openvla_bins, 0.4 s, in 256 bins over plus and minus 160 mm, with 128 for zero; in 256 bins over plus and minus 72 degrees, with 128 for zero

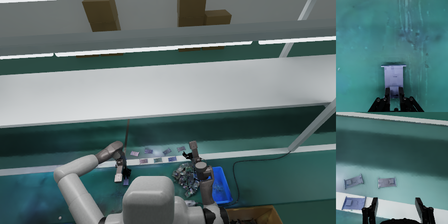R 156 291 1191, -17 -19 97, 97 -19 13, 70. L -301 472 1176, 5 86 50, -100 7 -3, 15. Camera 1201, -3 -68 -73

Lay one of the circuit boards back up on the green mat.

128 128 128 128 128 128 255 128 134 134 128 128 128 100
